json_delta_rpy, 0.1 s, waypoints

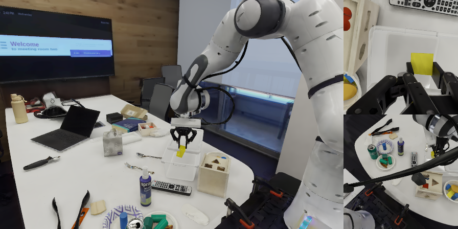R 582 -42 193, -2 1 -100, 71 70 -1, 32. Camera -31 578 669, 71 -62 -33, -65 -76 3

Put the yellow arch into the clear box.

{"arm": {"position": {"x": 10.8, "y": -7.1, "z": -1.0}, "rotation": {"roll": -0.3, "pitch": -1.3, "yaw": -0.1}, "grip": 0.00}}
